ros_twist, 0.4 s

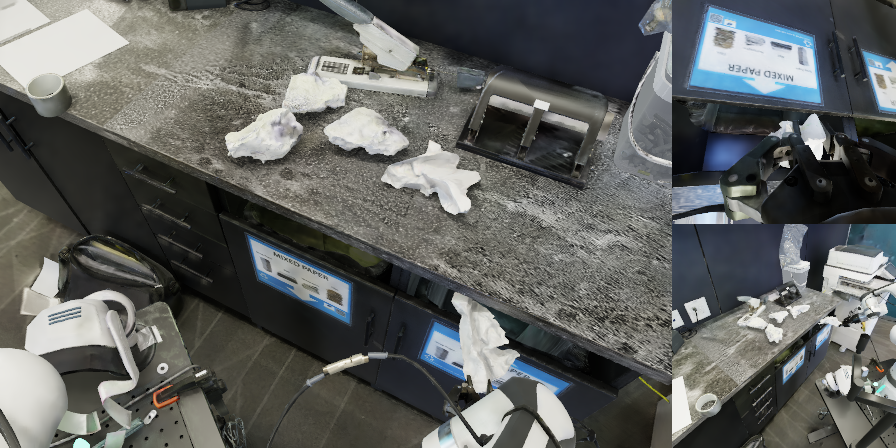R 627 -101 -93, 47 62 -63, -79 62 2, 29. Camera 284 -221 757, 27 51 -81, 88 -47 0

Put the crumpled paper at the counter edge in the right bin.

twist: {linear: {x: 0.101, y: 0.082, z: -0.011}, angular: {x: 0.09, y: -0.07, z: -0.05}}
gripper: {position: 0.000}
